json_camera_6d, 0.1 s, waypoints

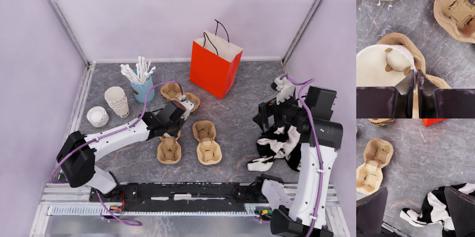R 302 -21 748, -38 -35 86, 87 -44 21, 85. L -7 41 937, 36 -7 93, 78 57 -26, 4. Camera 953, -3 -49 -87
{"right": {"position": [0.302, -0.021, 0.748], "rotation": [-0.310, -0.826, -0.471, 0.872, -0.445, 0.206], "gripper": 0.085}, "left": {"position": [-0.007, 0.041, 0.937], "rotation": [0.515, -0.817, -0.260, 0.777, 0.573, -0.261], "gripper": 0.004}}

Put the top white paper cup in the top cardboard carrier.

{"right": {"position": [0.302, -0.021, 0.749], "rotation": [-0.315, -0.823, -0.473, 0.869, -0.451, 0.206], "gripper": 0.086}, "left": {"position": [-0.007, 0.044, 0.935], "rotation": [0.509, -0.823, -0.253, 0.785, 0.564, -0.257], "gripper": 0.002}}
